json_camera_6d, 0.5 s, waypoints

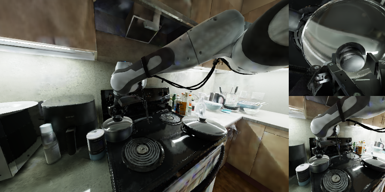R -169 141 552, -20 92 35, -66 14 -74, 56. Camera 377, 2 -98 -20
{"arm": {"position": [-0.169, 0.141, 0.552], "rotation": [0.722, 0.375, -0.581, -0.663, 0.135, -0.736], "gripper": 0.056}}

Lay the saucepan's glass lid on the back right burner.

{"arm": {"position": [-0.171, 0.127, 0.551], "rotation": [0.721, 0.378, -0.581, -0.664, 0.135, -0.736], "gripper": 0.002}}
